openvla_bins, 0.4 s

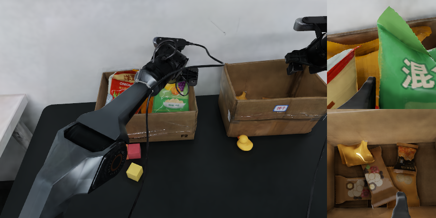R 376 -108 638, 3 27 96, 100 -2 -2, 53. L 26 -100 729, 6 3 100, 99 11 -6, 99. Camera 656, -4 -67 -74

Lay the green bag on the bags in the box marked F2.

128 128 128 128 128 128 137 128 128 120 129 128 128 255
